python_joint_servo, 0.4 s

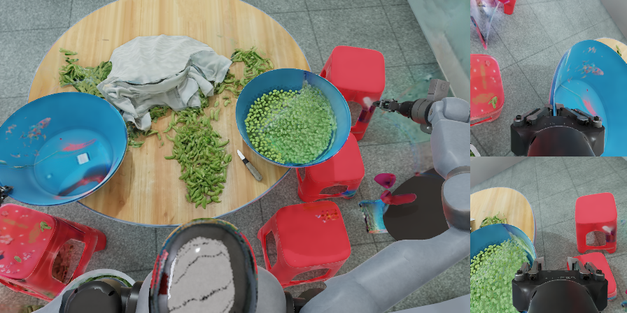R joints 54 38 -121 52 124 -32 -28, 693 -504 207, 60 27 -75, 5 -95 -30, 45. L joints 138 -28 -95 -92 -140 30 -24, 344 687 115, 62 10 -77, 73 -43 53, 7. Camera -28 -30 1206, 44 1 -90, 6 -100 2
right.servo_j([0.944, 0.657, -2.106, 0.904, 2.158, -0.553, -0.493])
right.gripper.move(0.045)
left.servo_j([2.409, -0.485, -1.662, -1.612, -2.447, 0.522, -0.412])
left.gripper.move(0.007)

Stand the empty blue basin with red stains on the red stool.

right.gripper.move(0.046)
left.servo_j([2.487, -0.524, -1.878, -1.709, -2.573, 0.568, -0.574])
left.gripper.move(0.000)
